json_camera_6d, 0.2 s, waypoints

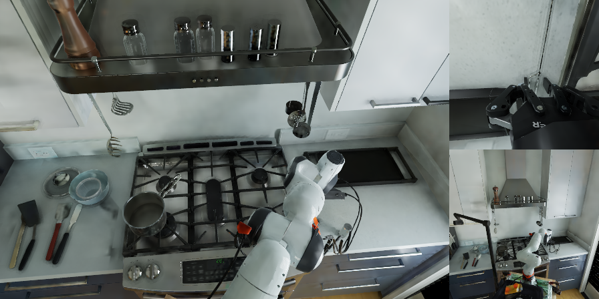R 408 201 1380, -3 50 86, -100 0 -3, 42. Camera 1196, -1 -65 -76
{"arm": {"position": [0.408, 0.201, 1.380], "rotation": [0.016, 0.863, -0.504, -0.999, -0.001, -0.035], "gripper": 0.042}}

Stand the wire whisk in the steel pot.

{"arm": {"position": [0.410, 0.202, 1.384], "rotation": [0.030, 0.858, -0.513, -1.000, 0.024, -0.018], "gripper": 0.043}}
